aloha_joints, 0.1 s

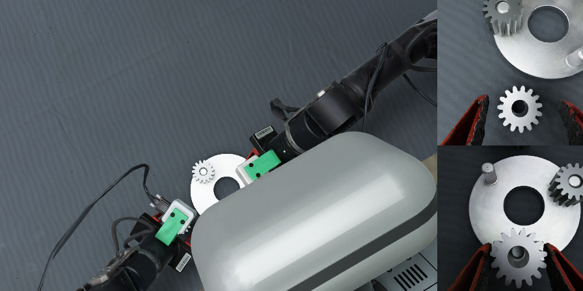R joints 3 140 -40 -43 -62 6, 220 -51 55, -4 57 -82, 100 5 -1, 42. L joints 8 126 -32 68 62 -30, 215 116 46, 22 -53 -82, -92 -39 0, 59. Camera 169 62 1031, 13 -8 -99, -51 -86 0
[0.140, 2.204, -0.558, 1.184, 1.082, -0.530, 0.64, 0.049, 2.436, -0.694, -0.746, -1.080, 0.102, 0.45]

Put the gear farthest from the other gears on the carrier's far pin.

[0.140, 2.204, -0.558, 1.184, 1.082, -0.530, 0.65, 0.040, 2.432, -0.699, -0.753, -1.069, 0.085, 0.31]
